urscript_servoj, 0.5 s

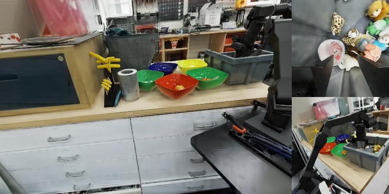R joints -40 131 130 -87 -11 -40, 364 -263 142, 15 12 -98, 1 -99 -12, 50. Camera -187 571 393, 82 -32 -48, -40 -91 -8
servoj([-0.6998, 2.2831, 2.2628, -1.5113, -0.1966, -0.6930])
rq_move(107)

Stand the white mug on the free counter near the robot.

servoj([-0.6979, 2.3385, 2.2890, -1.5290, -0.1869, -0.6804])
rq_move(165)
